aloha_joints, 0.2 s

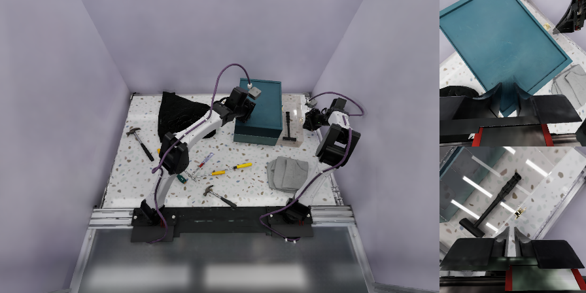R joints -28 124 96 -37 -38 -54, 468 -461 58, 57 39 -72, 56 -83 0, 12. L joints -44 131 125 -30 0 0, 449 -125 179, 58 -56 -59, -70 -72 0, 26. Camera -173 12 964, 49 0 -87, -1 -100 0
[-0.767, 2.288, 2.181, -0.519, 0.007, 0.005, 0.30, -0.494, 2.172, 1.671, -0.644, -0.657, -0.941, 0.14]

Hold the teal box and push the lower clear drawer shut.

[-0.779, 2.293, 2.168, -0.533, -0.012, -0.002, 0.29, -0.438, 2.254, 1.779, -0.824, -0.816, -1.157, 0.13]
